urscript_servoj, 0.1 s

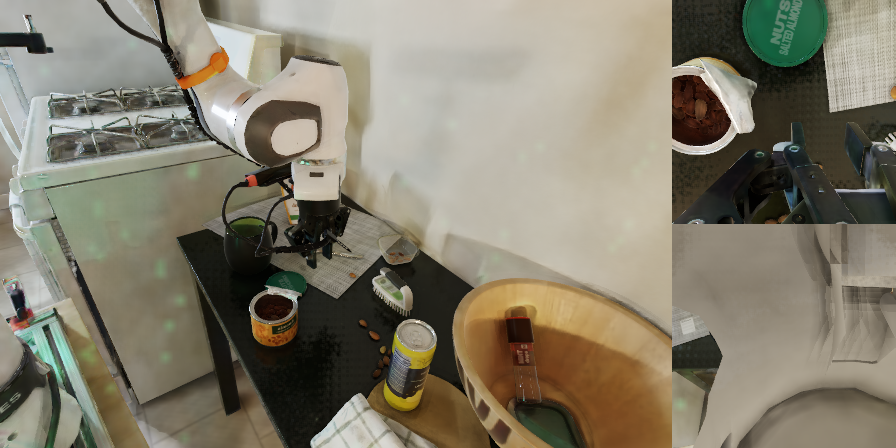R joints 1 7 -4 -144 0 153 85, 477 -25 116, 3 0 -100, 100 3 3, 36. Camera 124 -424 537, 59 60 -54, 73 -68 5
servoj([0.0198, 0.1164, -0.0720, -2.5076, 0.0058, 2.6711, 1.4810])
rq_move(151)

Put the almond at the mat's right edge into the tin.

servoj([0.0187, 0.2846, -0.0552, -2.2930, 0.0155, 2.5877, 1.4287])
rq_move(152)
